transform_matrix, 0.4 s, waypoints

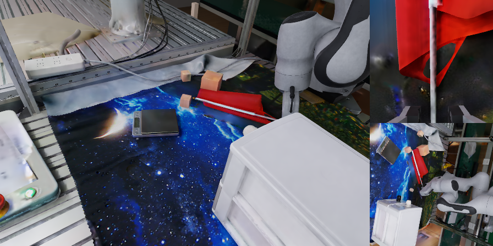R 267 57 29, -14 21 -97, -80 -60 -1, 27. Camera 841 307 453, -45 -60 -66, -83 56 6
matrix: 0.580 -0.802 -0.143 0.267 -0.775 -0.597 0.206 0.057 -0.250 -0.009 -0.968 0.029; gripper: 0.027

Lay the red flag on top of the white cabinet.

matrix: 0.573 -0.805 -0.154 0.269 -0.778 -0.594 0.205 0.059 -0.256 0.002 -0.967 0.015; gripper: 0.028
